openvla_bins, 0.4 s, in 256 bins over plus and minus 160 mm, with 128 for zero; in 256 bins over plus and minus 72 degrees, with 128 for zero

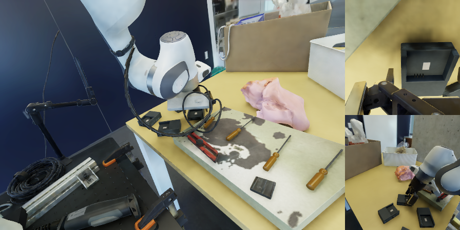R 98 -15 703, 29 55 78, -95 7 31, 87. Camera 377, -22 -84 -49

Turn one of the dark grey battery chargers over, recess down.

128 128 128 128 128 128 255
